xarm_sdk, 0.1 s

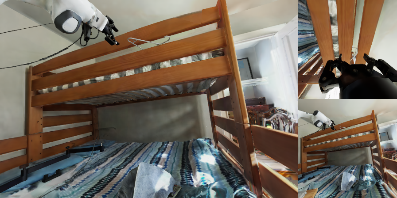R 418 -405 996, 81 -59 -2, 2 0 100, 89. Camera -276 -405 513, 97 -22 11, -21 -97 -10
arm.set_servo_cartesian([417.5, -405.2, 996.0, 91.1, 0.9, 53.8])
arm.set_gripper_position(850)

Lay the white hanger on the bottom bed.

arm.set_servo_cartesian([419.2, -406.7, 997.3, 91.1, 1.0, 53.6])
arm.set_gripper_position(809)
